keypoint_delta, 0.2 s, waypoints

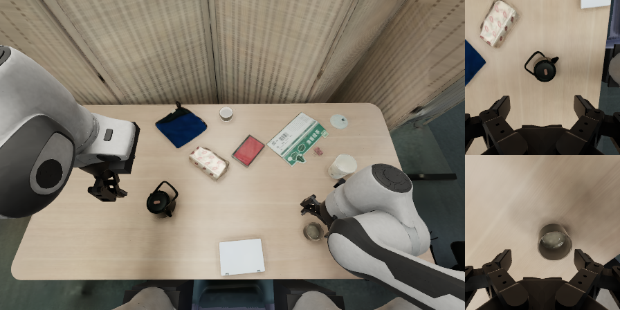R 257 704 88, -12 98 -13, 67 -2 -74, 85. L -254 472 171, 0 100 1, 0 1 -100, 85. Camera 781, -1 91 42, 100 1 0

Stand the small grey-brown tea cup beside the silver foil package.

R522532493479494478492498492
